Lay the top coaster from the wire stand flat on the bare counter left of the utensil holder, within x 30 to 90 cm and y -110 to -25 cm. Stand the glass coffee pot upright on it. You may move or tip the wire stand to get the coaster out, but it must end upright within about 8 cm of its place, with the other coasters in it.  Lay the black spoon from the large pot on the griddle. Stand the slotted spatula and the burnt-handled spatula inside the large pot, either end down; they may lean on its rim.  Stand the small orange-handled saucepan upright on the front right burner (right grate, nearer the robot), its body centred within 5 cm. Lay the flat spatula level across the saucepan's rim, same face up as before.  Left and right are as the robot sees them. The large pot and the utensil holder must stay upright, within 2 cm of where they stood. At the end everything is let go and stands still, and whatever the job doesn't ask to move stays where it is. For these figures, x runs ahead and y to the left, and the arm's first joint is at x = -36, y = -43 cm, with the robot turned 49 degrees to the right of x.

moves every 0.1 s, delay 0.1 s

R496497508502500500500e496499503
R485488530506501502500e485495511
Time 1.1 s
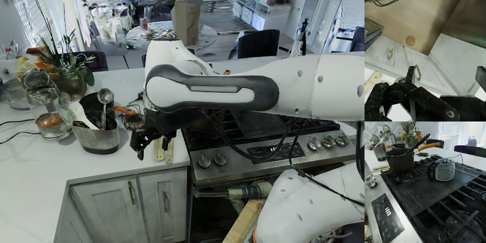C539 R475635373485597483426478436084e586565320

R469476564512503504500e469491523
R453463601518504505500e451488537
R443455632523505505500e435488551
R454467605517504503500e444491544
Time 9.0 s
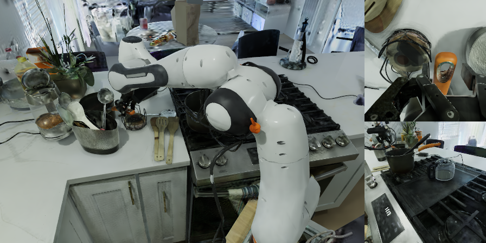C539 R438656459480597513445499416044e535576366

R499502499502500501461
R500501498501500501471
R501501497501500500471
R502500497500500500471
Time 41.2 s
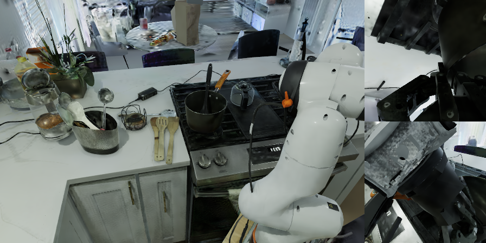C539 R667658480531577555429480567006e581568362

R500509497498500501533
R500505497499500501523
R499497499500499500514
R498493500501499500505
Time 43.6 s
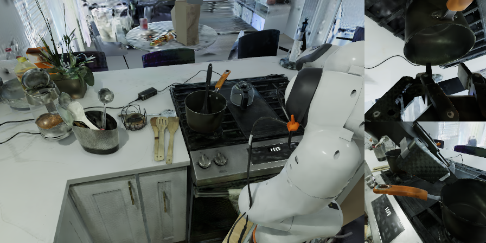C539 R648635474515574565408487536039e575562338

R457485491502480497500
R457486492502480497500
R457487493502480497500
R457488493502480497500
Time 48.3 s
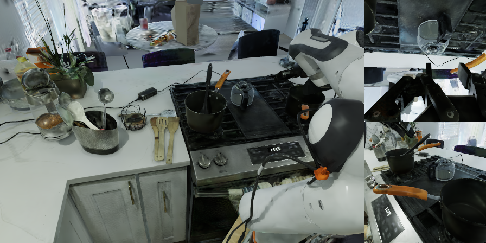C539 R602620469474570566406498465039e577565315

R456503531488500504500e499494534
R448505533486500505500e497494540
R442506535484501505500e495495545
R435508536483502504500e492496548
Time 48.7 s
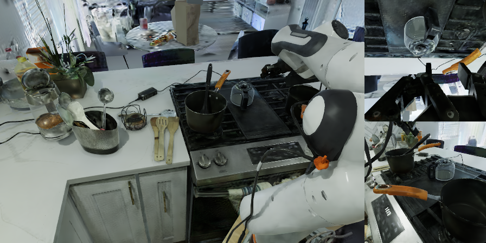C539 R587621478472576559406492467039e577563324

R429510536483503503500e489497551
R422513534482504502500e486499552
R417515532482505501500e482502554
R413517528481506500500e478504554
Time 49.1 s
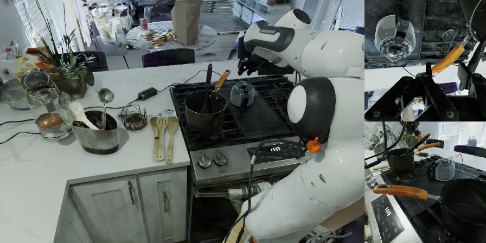C539 R564623487472583548405485472039e574562337

R410519525482507498500e473507554
R407521521483508497500e470509553
R405523516484509496500e467512551
R406525511485510495500e465515548
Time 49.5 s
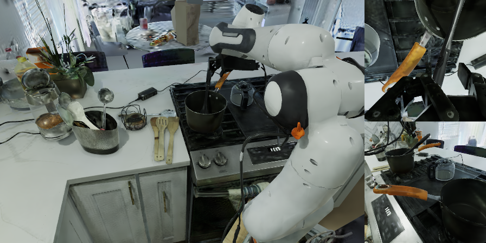C539 R537628492476589538404483479039e567563349

R409525506486511494500e462517545
R409525501488511493500e459520541
R411525497490512492500e457521536
R416525493491512492500e457523532
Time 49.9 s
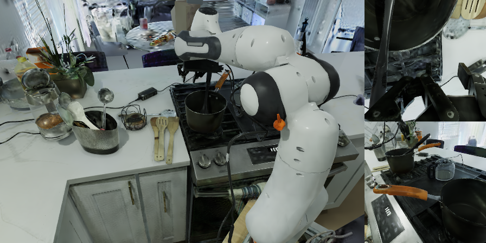C539 R506635492483594529402486490039e557567360

R421525489493512492500e458524528
R427524486494512493500e460524524
R433523484495511493500e462524520
R441521483496511494500e465523516
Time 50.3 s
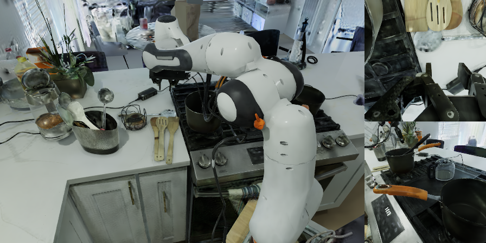C539 R476644487494597525400493503039e543574367

R449519483497510494500e469521513
R458516485498509495500e473519510
R468513486498507495500e478516508
R478509489498506496500e483513507
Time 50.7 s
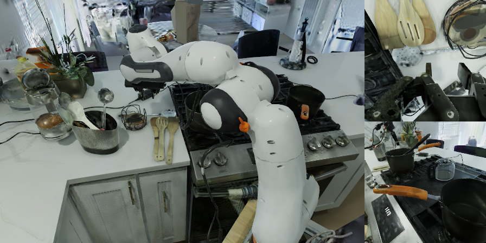C539 R458650481500597525401496512039e533579370

R489505492498504496500e489510506
R498502496497503497500e494506505
R504500497497502498500
R507499498497501498500
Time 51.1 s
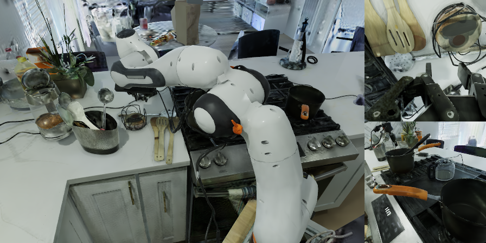C539 R451653478502596526401498515039e530582370

R508500497497501498500
R509500497497501498500
R509500497497501498500
R507500498497501498500
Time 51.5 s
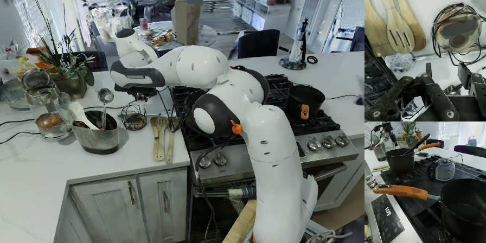C539 R452652478503597526401499516039e529582371

R505500499
R502500500
hold
hold
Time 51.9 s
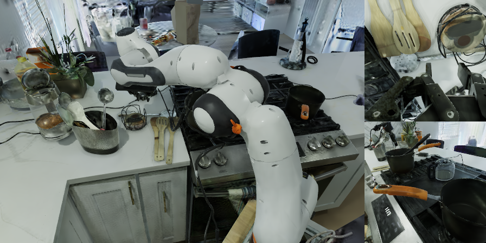C539 R454652478505597524401501517039e529582371

R498501499
hold
hold
hold
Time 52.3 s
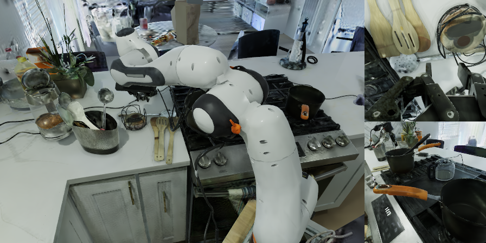C539 R453653478505597524401501517039e529582371

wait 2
R500510498500500501495
R500521497500500501495
R500532496500501501495
R499540496
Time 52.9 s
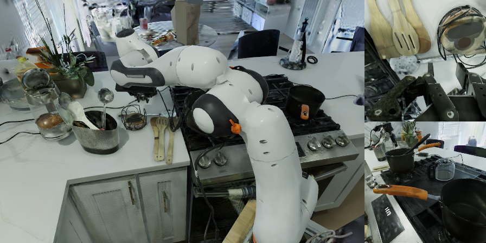C539 R453655478505597523401502517034e529583372

R498532498
R498529498
R498525498502501502500
R499523498502501502500
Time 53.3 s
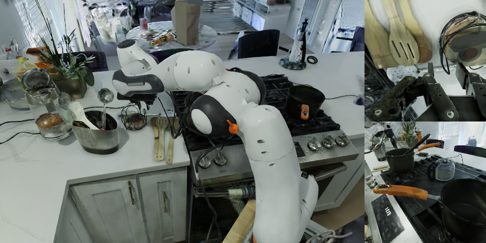C539 R453664477506597522401502516034e528584372

R499518498502502502500
R499516499502502502500
R499514499502502502500
R498513499503501502500
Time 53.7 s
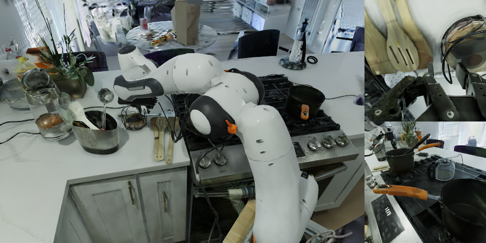C539 R454669477506597522401503516034e527585373

R498512499503501502500
R498512499503501502500
R499511499502501502500
R499512500502501502500
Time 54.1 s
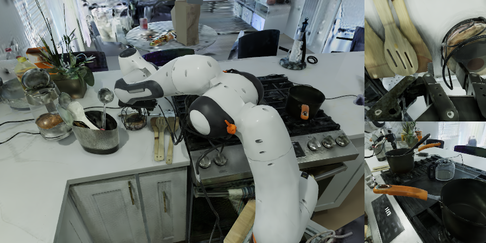C539 R453672477506597522401502516034e527585373

R499510500502502502500
R499508500503502502500
R499505500503502502500
R499503500503501502465
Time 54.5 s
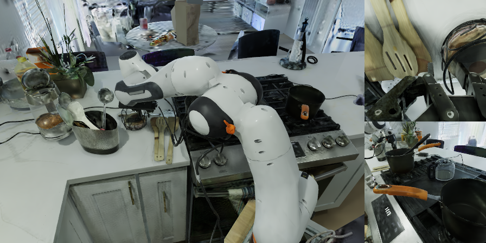C539 R453674477506597522401502517034e527585373

R499502499502501502465
R500502499502501502468
R501502498502501501478
R501501498501501501488
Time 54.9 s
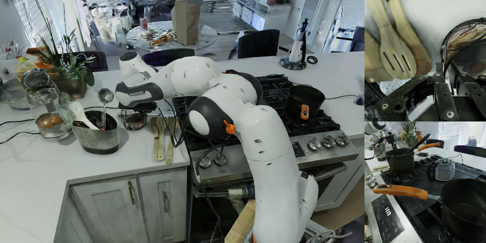C539 R453675477505597522401501517012e527585373

R502500497501500500493
R502500497501500500494
R502500497500500499494
R502500497
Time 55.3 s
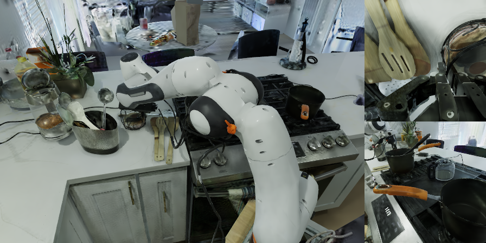C539 R453675477504597524402499518006e527585373

R502500498
R502500499
R502500499
R502500499
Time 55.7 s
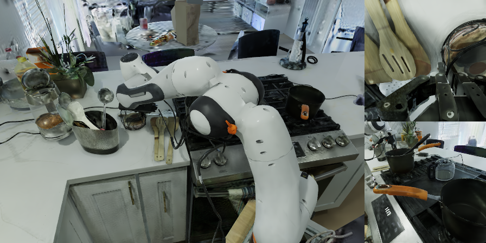C539 R453675477504597524402499518006e527584372

R502500500
R502500500
R502500500
R502500500
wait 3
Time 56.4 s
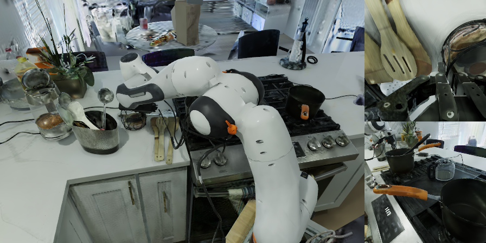C539 R453675476504597524402500518006e527584372

R501499502500495500494
R501498504500490500494
R501497507500483500494
R500497509500477501494
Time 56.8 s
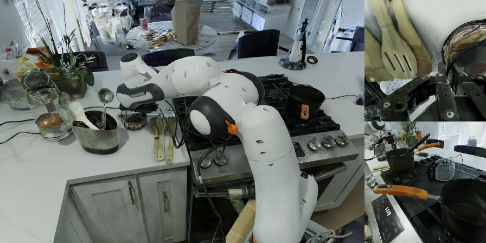C539 R454675477505597524401501513006e527584372

R499498510500473502494
R496499511500472503494
R493500510500471505494
R490501508499471505494
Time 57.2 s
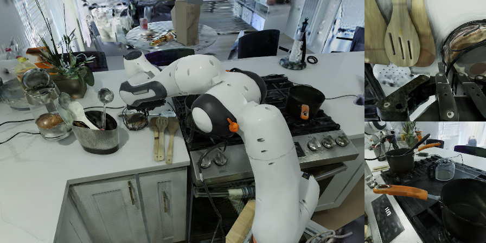C539 R455674480502597524401505489006e529584374

R489501507499470505494
R487501507499470506494
R485501508499470506494
R484501510500471506494
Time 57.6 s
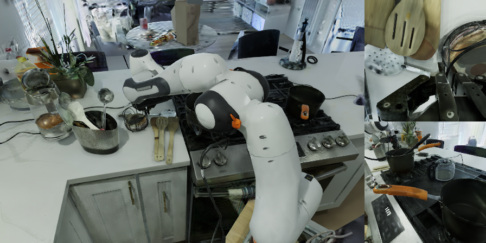C539 R455674482496598522408505461006e531584376

R483500511500471506494
R481500513501471506494
R482500513501479506494
R481501515501480506494
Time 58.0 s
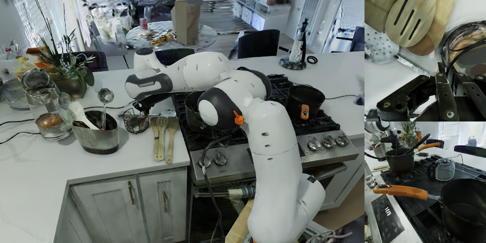C539 R454674482490598518422504437006e533584378

R480502515501480506494
R482502514500484506494
R484502514500486506494
R486502514500487505494
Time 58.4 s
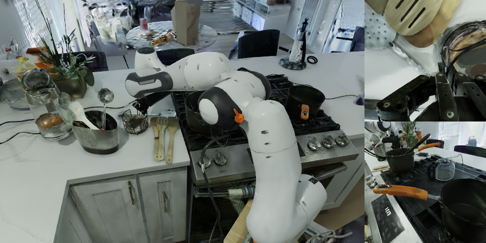C539 R451674482486598516435503424006e534586380

R488502513500490505494
R490502512500494504494
R491502511499497504529
R492502510499498504529
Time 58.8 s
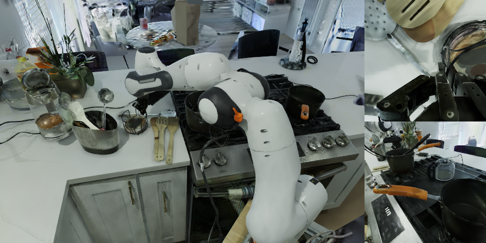C539 R450675483484598515441503419006e534587382

R492502510499499505527
R491499511500499505518
R492497510500500505509
R493497508501500504500
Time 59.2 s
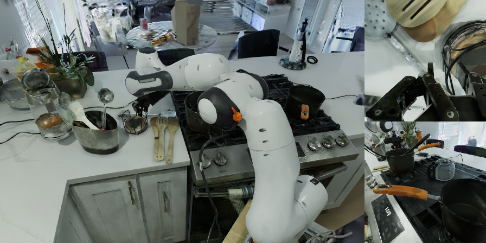C539 R450676484484598513443501418034e534588383

R494498504
R496499502
R497500500
hold
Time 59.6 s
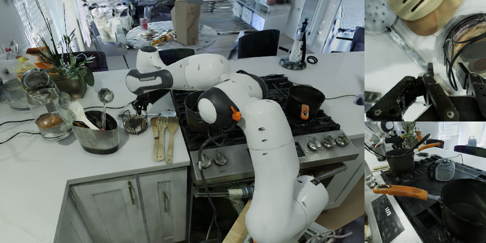C539 R448675486481597513443500418035e534589384

hold
hold
R502501499
R502501498
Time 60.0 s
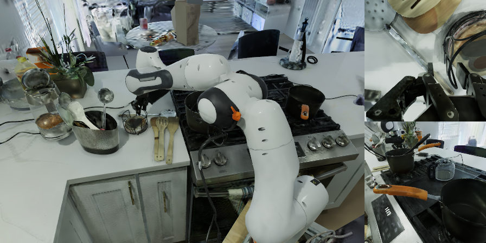C539 R447675486480597514443500418035e534589384

R502501498
R502501498
R502500498
R502499499
R502498499
R502498499
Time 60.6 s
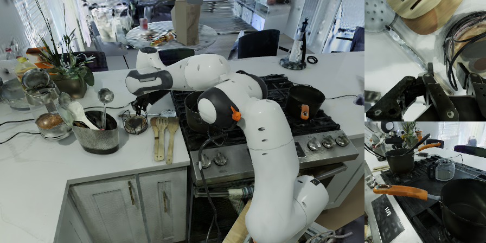C539 R447676486480597514443500418035e534589384

R502498499
R502498499
R502498499
R502498499
R501499499
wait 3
